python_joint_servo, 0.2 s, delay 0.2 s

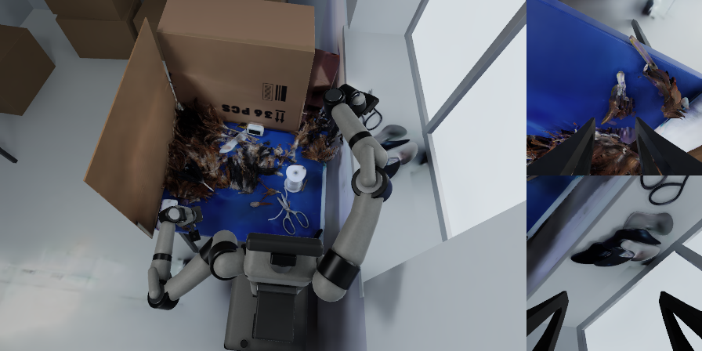R joints -112 22 -92 -59 16 68 -82, 512 -263 520, 12 -38 -92, 70 -63 35, 89. L joints 50 56 50 -131 -72 -65 -46, 261 383 60, 25 8 -97, -36 93 -2, 39. Camera -194 48 1392, 46 2 -89, 7 -100 1
right.servo_j([-1.954, 0.386, -1.611, -1.034, 0.277, 1.195, -1.423])
right.gripper.move(0.089)
left.servo_j([0.872, 0.979, 0.865, -2.282, -1.265, -1.135, -0.803])
left.gripper.move(0.039)

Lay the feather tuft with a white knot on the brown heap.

left.servo_j([0.855, 0.929, 0.862, -2.278, -1.395, -1.220, -0.718])
left.gripper.move(0.038)
